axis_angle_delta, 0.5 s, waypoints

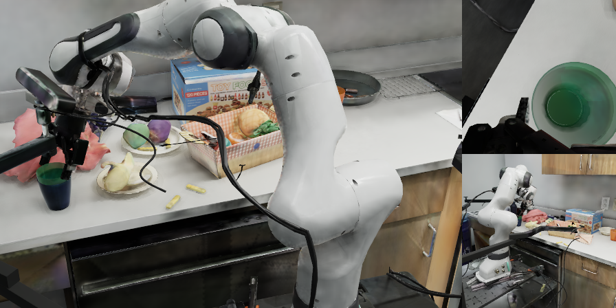R 517 476 288, -26 43 -87, 86 51 0, 88. Camera -766 389 1016, 84 -23 -49, -26 -97 0

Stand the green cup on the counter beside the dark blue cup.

position: -0.1 -0.1 0.3; rotation: 0.43 0.24 -0.87 0.3
